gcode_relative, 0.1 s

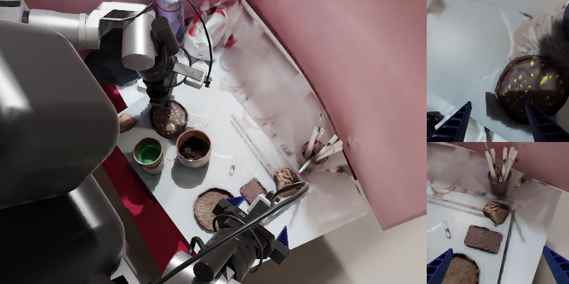R 316 -182 188, 71 21 -68, 28 -96 0, 102. L 333 203 64, 14 -17 -98, -77 -64 0, 63. Camera 124 -250 1208, 19 24 -95, 81 -58 1

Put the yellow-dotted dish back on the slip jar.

T1 G91 G1 X0.0 Y0.0 Z0.0 A0.0 B0.0 C0.0 S103.4
T2 G91 G1 X-0.5 Y-0.4 Z-0.1 A-0.1 B0.4 C0.0 S58.4
